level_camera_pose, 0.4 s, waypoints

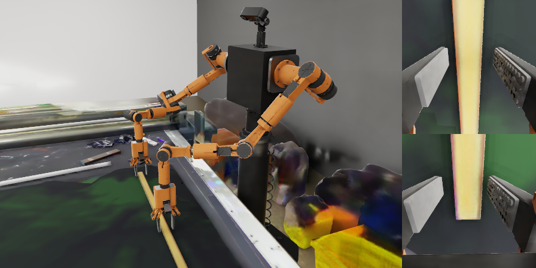R -328 874 1758, 1 100 0, -94 0 -35, 50. L -145 863 1240, -1 100 0, -94 0 -33, 50. Base. Camera 899, 0 34 94, 100 0 0
R418719690501600500406500465050 L464716560499600500406500467050 B500500500

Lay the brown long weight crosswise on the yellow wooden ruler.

R418714690500600499406500465051 L465707557500600500406500465073
